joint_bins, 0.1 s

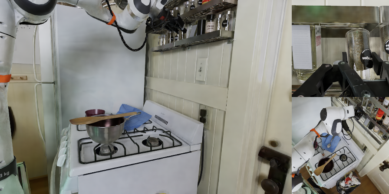R joints 1 11 -4 -81 -25 153 27, 803 -55 554, 86 -23 -44, 26 97 -1, 42. Camera 62 -640 340, 64 75 -16, 76 -65 4

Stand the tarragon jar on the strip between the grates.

128 128 128 129 128 128 128 4
